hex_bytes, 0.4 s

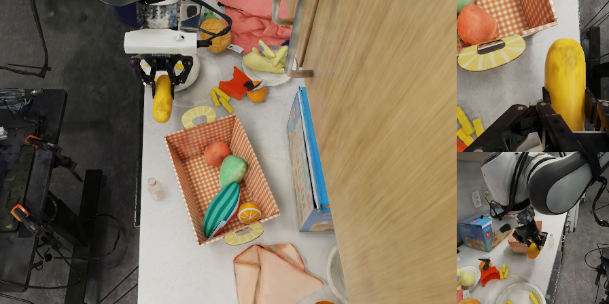R -150 715 525, -6 93 -37, -100 -9 -4, 37. Camera 848, 0 89 46, 100 0 0

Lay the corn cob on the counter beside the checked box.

6DB7BBADF7827FC89DFFE
